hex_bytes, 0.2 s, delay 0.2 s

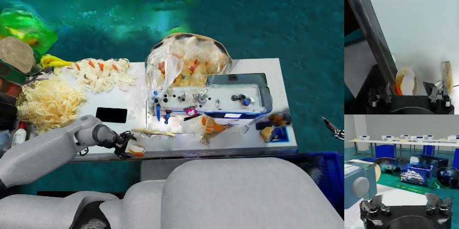R 601 715 218, -47 26 84, 87 -1 49, 88. L -175 926 108, 33 94 -9, 26 0 97, 71. Camera 945, 0 96 28, 100 0 0

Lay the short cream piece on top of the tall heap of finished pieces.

8008008008008008000008007FB80281580D80E9D3
